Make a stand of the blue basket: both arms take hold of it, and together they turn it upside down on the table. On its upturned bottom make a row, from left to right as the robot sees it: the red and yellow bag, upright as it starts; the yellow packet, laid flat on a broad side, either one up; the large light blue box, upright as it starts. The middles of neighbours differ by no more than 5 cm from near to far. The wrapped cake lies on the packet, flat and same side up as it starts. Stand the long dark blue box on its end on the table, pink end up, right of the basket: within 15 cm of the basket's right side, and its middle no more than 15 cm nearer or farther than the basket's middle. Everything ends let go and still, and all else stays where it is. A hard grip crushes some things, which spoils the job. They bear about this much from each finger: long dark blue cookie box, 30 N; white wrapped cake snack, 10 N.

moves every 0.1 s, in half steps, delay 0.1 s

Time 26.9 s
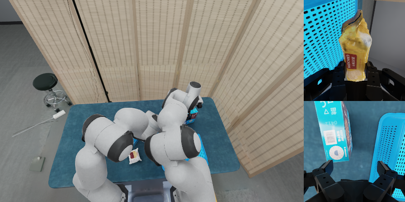C551 R567743404500600500517500401084e519639302 L559745348580541456547412504032e459634309

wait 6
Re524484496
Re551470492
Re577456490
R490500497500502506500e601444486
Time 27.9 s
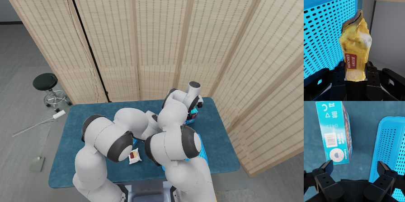C551 R569743405505600500517499402084e522637302 L559745348580541456547412504032e459634309

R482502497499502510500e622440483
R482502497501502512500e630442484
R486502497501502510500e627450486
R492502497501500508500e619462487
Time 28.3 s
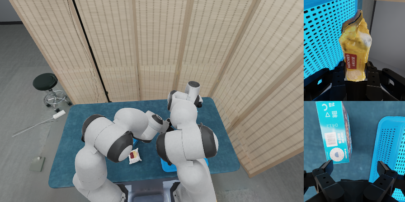C551 R567743405503600500517499401084e534631301 L559745348580541456547412504032e459634309

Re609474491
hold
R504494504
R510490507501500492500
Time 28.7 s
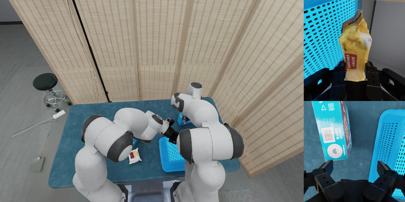C551 R565744404495600500517500401084e551627299 L559745348580541456547412504032e459634309

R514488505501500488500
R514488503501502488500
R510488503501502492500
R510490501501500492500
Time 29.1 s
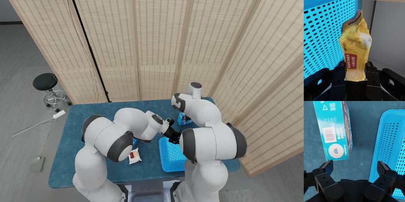C551 R565744404497600500517501401084e553626300 L559745348580541456548412504032e459634309

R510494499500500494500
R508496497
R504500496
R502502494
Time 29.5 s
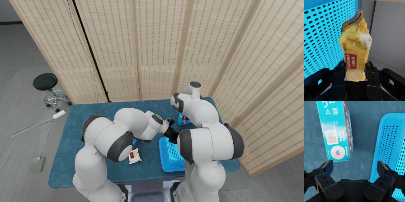C551 R567742405501600501517501401084e550627299 L559745348580541456548412504032e459634309

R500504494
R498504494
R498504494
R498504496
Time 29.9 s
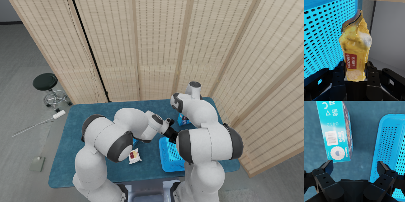C551 R567742405501600501516500401084e550627299 L559745348580541456547412504032e459634309

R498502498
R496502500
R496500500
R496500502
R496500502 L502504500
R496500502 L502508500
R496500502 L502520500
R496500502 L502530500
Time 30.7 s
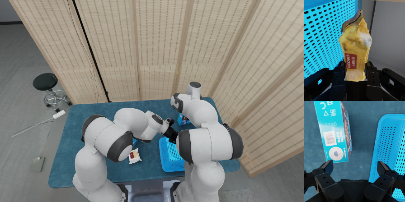C551 R567743404501600500516500401084e550627299 L559745348580541456547412504032e459634309

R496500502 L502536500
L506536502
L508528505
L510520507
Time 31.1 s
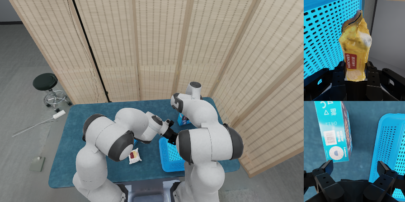C551 R567743404500600500517500401084e550627299 L558749347579542456548412503032e459634310

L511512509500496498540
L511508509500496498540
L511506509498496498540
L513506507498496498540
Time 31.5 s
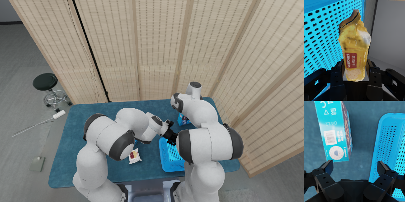C551 R567743404500600500517500401084e550627299 L558749347579542456548412503052e460635311

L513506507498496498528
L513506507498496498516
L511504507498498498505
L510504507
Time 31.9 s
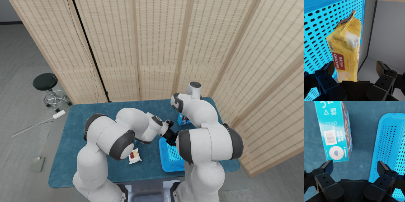C551 R567743404500600500517500401084e550627299 L558750347580542457548412504080e460635311

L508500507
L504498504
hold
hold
